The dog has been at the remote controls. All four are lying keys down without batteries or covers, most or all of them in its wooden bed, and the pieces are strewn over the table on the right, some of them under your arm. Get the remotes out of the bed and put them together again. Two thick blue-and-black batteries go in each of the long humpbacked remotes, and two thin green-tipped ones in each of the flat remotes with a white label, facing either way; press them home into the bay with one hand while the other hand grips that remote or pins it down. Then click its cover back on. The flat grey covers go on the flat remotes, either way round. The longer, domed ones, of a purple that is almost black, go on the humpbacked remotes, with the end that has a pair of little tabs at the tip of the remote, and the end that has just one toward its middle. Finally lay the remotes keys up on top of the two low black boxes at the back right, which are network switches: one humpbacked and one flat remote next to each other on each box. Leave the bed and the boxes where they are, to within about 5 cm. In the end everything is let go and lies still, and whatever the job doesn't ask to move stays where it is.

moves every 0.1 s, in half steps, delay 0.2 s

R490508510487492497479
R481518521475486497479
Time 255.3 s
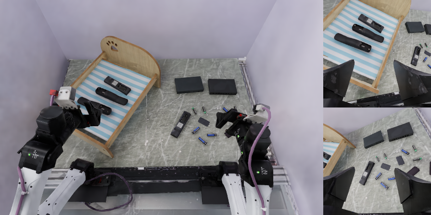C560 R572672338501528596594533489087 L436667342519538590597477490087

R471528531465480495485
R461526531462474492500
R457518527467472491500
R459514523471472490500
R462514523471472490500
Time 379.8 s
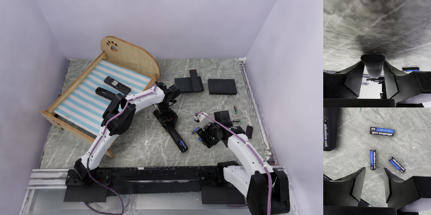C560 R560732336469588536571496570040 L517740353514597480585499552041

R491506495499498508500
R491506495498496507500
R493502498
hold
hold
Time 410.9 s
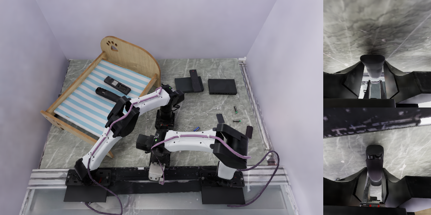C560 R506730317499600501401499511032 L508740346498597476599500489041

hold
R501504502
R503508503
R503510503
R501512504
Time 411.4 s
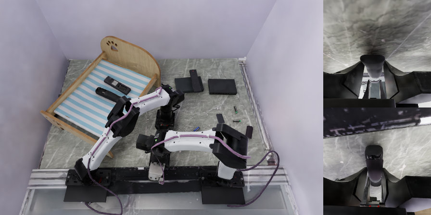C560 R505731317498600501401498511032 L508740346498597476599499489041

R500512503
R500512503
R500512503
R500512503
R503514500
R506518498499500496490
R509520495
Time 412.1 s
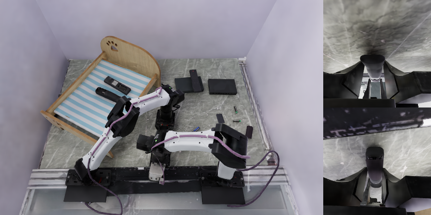C560 R506732317499600501401499511032 L509740346498597476599499489041

R512522493495500494490
R515526490494500492490
R518528488492500491490
R525534483490500488490
R526540479487500487490
R531544475486502486490
R532542476486502486490
R536544474485502484490
R537548470482502481490
R541550467481502479490
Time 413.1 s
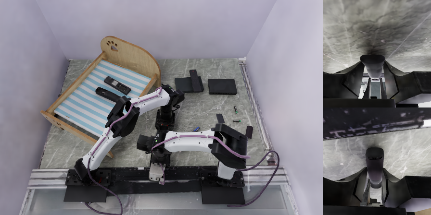C560 R506732317498600501401498511032 L509740346498597476599499489041

R544554465480502478490
R544554465481502479490
R542552466481502479490
R541550467479502481490
R542552466481502479490
R542550466481502479490
R542544466482502481490
R542544466482502481490
R542544466482502481490
R542544466482502481490
R542544466482502481490
R542544466482502481490
R542544466482502481490
R542544466482502481490
R542544466482502481490
R542544466482502481490
R500500500500500500490
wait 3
R503502497
R503502497
R503502497
R503502497
R503502497
R503502497499500498514
R503502497499500498514
R503502497499500498514
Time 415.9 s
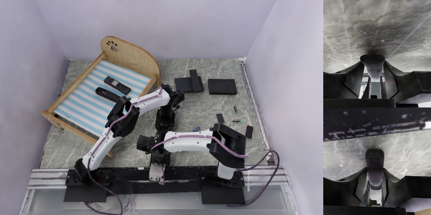C560 R506734317499600500401499511032 L509740346498597476599499489041

R503500497 L506504508
R506498498 L511506514508500494490
R506498498 L513506516508500494490
R506498498 L513506516508500494490
R504466499 L513504516508500494520
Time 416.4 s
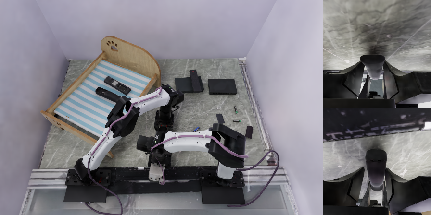C560 R505734317498600500401498510045 L507739344495596473599502489041

R504436499 L511504514508500494520
R500428500 L506502511506500495519
R498428504499516511531 L505502509
R506440508497530518531 L505498509
R516452507492544522522 L505494509
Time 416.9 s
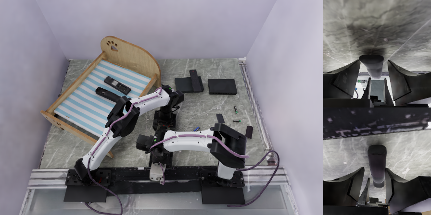C560 R507731316502600499401502510050 L508740344497597474599500489060

R519460505490550523500 L502492506
R523470500488552523500 L501484502
R519474498486554524500 L499476496
R512474498486554527500 L495478471
R507472499485554530500 L490480446
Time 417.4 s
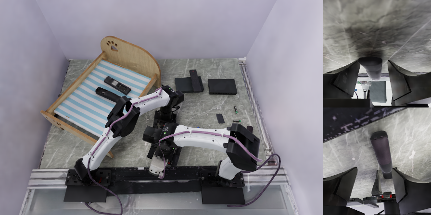C560 R512724319492600497406494534076 L508741345498597475599499489060

R503472500485554530500 L491488438
R501470502484554531500 L503496446
R501472502484552531500 L511504473
R501472502484552534500 L510512490
R500470500484552534500 L507508499502496499460
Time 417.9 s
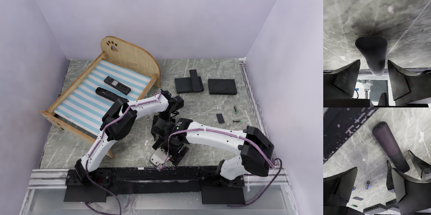C560 R517722319482598494421489560076 L506738336497597475599500487060

R498468501484552534500 L506504501500496500460
R494468502484550534500 L502502499500496500460
R495470504481550533500 L502502499498496501460
R495470504481548533500 L502502499498496501460
R494468505479548535500 L502502499498496501460
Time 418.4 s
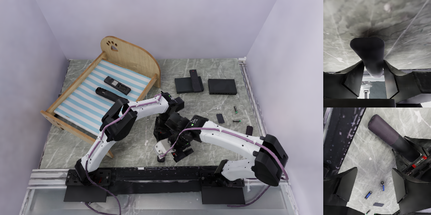C560 R523718320466594493449487585076 L507740335498597476599499487041

R493466503480546536500
R491466505480546536500
R491466505479544538500 L501474504501488489490
R491464508479544538500 L502446512503480475490
R489464509477542539500 L503426516504474461490
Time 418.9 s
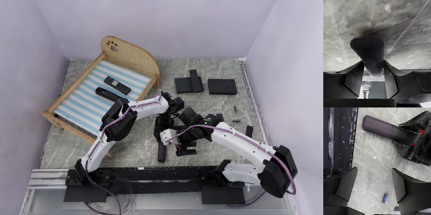C560 R527716321453588495476492597076 L507740335498597476599499489041

R489462509477542539500 L507408525507470451490
R488462510477540539500 L516406533508468443490
R488460510477540539500 L522414531505468442490
R486458511479538540500 L524424527502472442490
R487458513477536542500 L524428527502474442490
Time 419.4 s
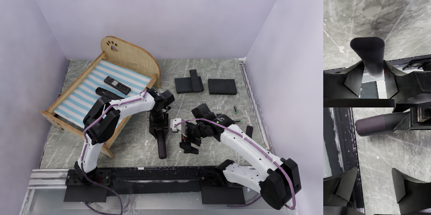C560 R530712323438579500509507599076 L505728337521596482598480504041

R487456516477534542500 L524428530504476438490
R487456516475532543500 L525422531505478437490
R487456516477532544500 L528416534507482433490
R487454516478530543500 L530412537509484431490
R487450518480530545500 L527412537510486430490
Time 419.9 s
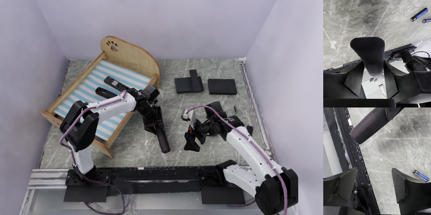C560 R533709325427568506532527591076 L505718341549587490586454521041

R485448523478528546500 L527412537512488429490
R486450524476526547500 L524410537514492427490
R487450526475526546500 L524406540517496425490
R488448530475522546500 L523402541519500425490
R488448533475522546500 L520400541524504424490
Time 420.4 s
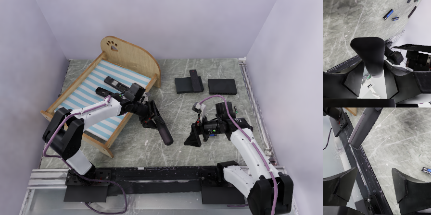C560 R534705328418555513544547576076 L506710345572569499566431529041

R489448534475520548500 L517396540527508425490
R489448534475520548500 L513396538531512424490
R490444539475518548500 L507396538536516427490
R491440546474514547500 L503404536539520430490
R492438550474512547500 L498426535541524436490
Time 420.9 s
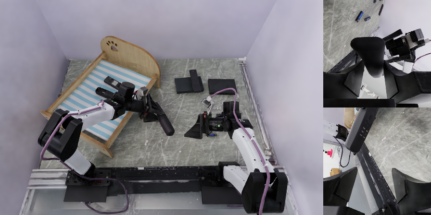C560 R534700333411539521544571555076 L507701352591540507537411527041

R493438552474512547500 L494448533545526441490
R495436555474510547500 L492462519537522457490
R498432561475508546500 L491466505532516469490
R500426570475506543500 L492462493528512480490
R502426570474504541500 L495468494523508487490
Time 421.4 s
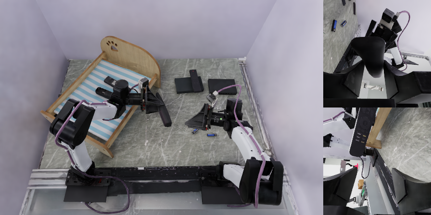C560 R534695342406521527528592527076 L508692360600506502506401512041

R505422573474502538500 L494482499517504492490
R508420573473500537500 L496486501514502492490
R487438528487498526500 L495488504512502493490
R468450489503496516500 L497492505509500495490
R456458461518496506500 L497500505
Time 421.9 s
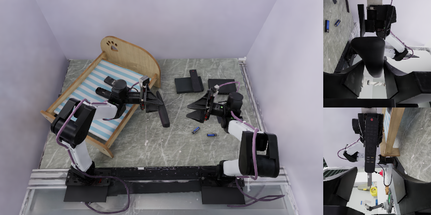C560 R535690356405507530506600496076 L507688358600500498500400504041

R463470463518498503500 L499504506
R469476471517502502500 L501506504
R475482482517504502500 L503506503
R474486480516504500500 L503504503
R477486480517504502500
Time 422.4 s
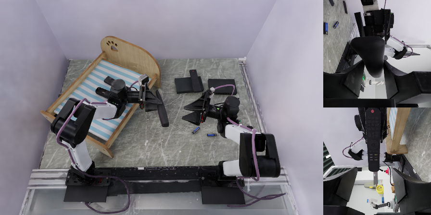C560 R530688351404504527502600494076 L507687359600498498498400501041

R480482485518504501500
R483482488517504502500
R482480491517502502500
R484480490517502502500
R484482490517502502500
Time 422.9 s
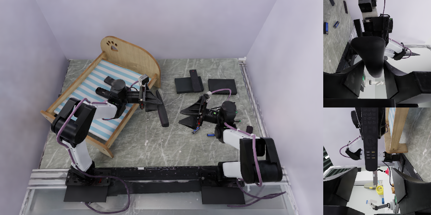C560 R526689347404504527502600493076 L507688359600498498498400501041

R487480490517504502500
R491478495517504502500
R494476499517502502500
R496476501517502502500
R496478501515502503500
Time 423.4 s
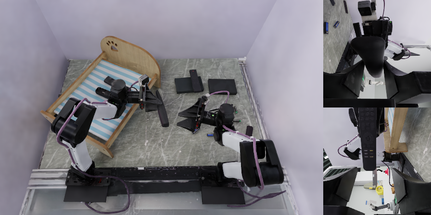C560 R524690345404504528503600494076 L507688359600499498499400501041

R496478501515502503500
R496478501514500502500
R497484500511500501500
R498488501508500501500
R500494503
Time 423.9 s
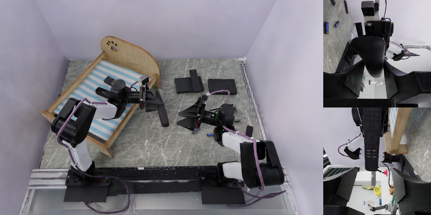C560 R524689345404503529502600497076 L507688359600499498499400502041

hold
hold
hold
hold
R471496508492500499500
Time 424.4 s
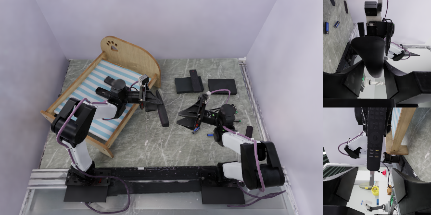C560 R524687345404501529502600502076 L507688359600499498499400501041

R442490514484500500500
R439490516484500500500
R440492530487504500500
R445500540489508499500
R449502536493508498500
R457496529497506500500
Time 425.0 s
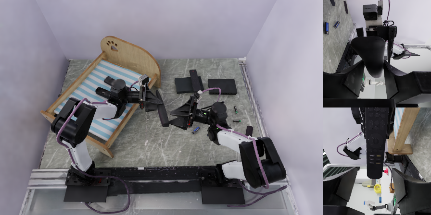C560 R514686345403502525502600497076 L507688359600499498499400501041

R479492525500508500500
R490490523501506502500
R497490515
R497488513
R498486510504502502460
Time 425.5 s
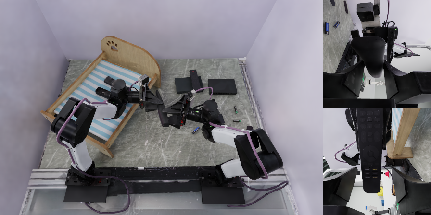C560 R508688348404504527503600494076 L507688359600499498499400501041

R498486510504502502460
R499488508504500502460
R499498506500500500461
R500498503500500500462
R500498503500500500462
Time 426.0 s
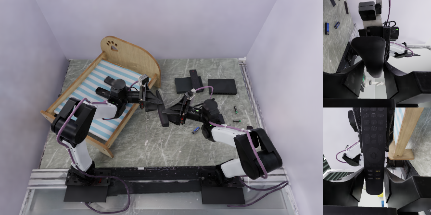C560 R507686348404503528502600495039 L507688359600499498499400501041

L500498500500500500530
L500498500500500500530
L500498500500500500529
hold
hold
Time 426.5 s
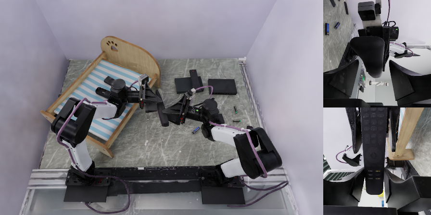C560 R507687349404503528502600495039 L507688359600499498499400501067

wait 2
L469502499
L439502500
L413502498
R522496492 L401496511500502500490
R546496486 L407490518500506500490
R564496477 L418488525500508500492
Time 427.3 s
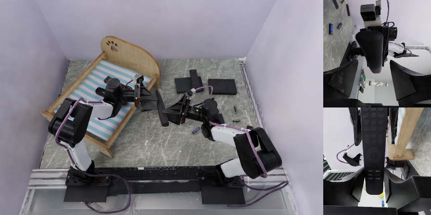C560 R507687349404504528502600494039 L499688362600499501499400501069

R551502471 L444490514500510500500
R533514494501506489490 L447498520491498505500
R523522525504516479490 L443510525481486508500
R527528556506526469490 L443514531473472514500
R534520580514534466490 L445508531475462517500
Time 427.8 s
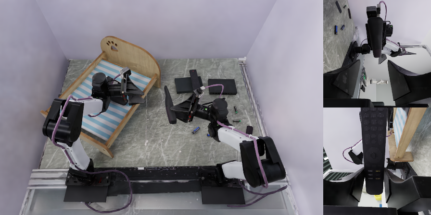C560 R516683350406502533502600498039 L486685368600498504498400501060

R543524591517536461490 L459506525476460522500
R546534586513536456490 L464514526475458523500
R534534558508524465490 L474524521477468519500
R538540557504522463490 L470530527476468522500
R542544561504522461490 L469530528476466524500
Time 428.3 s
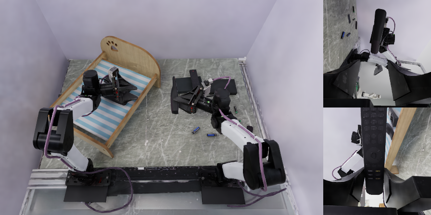C560 R522684365416515551521598505039 L478684374597509525506401513060

R537538552502518468490 L472520523482474522500
R542534556504518463490 L468514524484472525500
R548536556503516459490 L466514525483470527500
R540532547502512465490 L469518519485474523500
R550534552503514462490 L467518519483474527500
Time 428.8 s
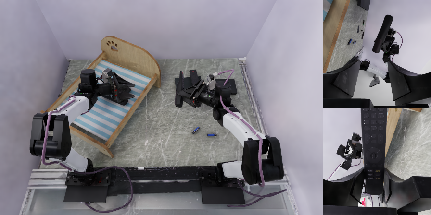C560 R527687374426528561538593504039 L474686378590522537513404526060

R554540549500512459490 L464520522481472531500
R545534540500510464490 L469516519484478525500
R555534546499508460490 L467516519484476528500
R559536545498508456490 L464522519481476533500
R551532538498504463490 L468518515483480529500
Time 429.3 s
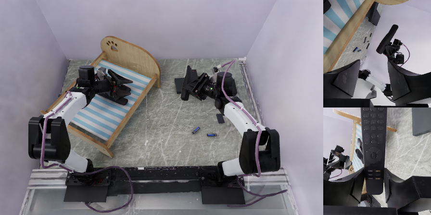C560 R536691385440541568557582501039 L470688384579538549521410538060

R561536541496504460490 L468518518482480532500
R564540538493504457490 L467530516478480533500
R555534533493502462490 L472534513478484530500
R562534535493500459490 L470540517475484533500
R568538533491500456490 L470548517470486537500
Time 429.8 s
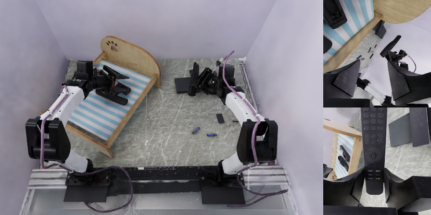C560 R546695395455555570575566496039 L464687389562555556529417548060

R559534529490498462490 L476546512472490533500
R567538529489498460490 L475544510472490535500
R571542525485496458490 L472546507472488538500
R563536521486496463490 L475542504474490534500
R570538520484494461490 L471544508473492537500
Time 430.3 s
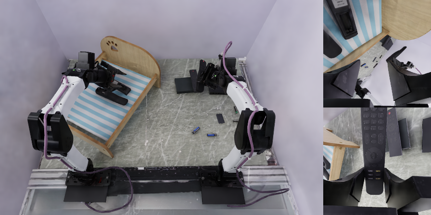C560 R557699403470566569588548493039 L459689395545570555536429560060

R575542517480492459490 L467546506470492539500
R567538513482492465490 L468544505472494535500
R575542514480492462490 L468544505469494538500
R579546509477490462490 L466546499467494539500
R567538507478490466490 L470542498469496535500
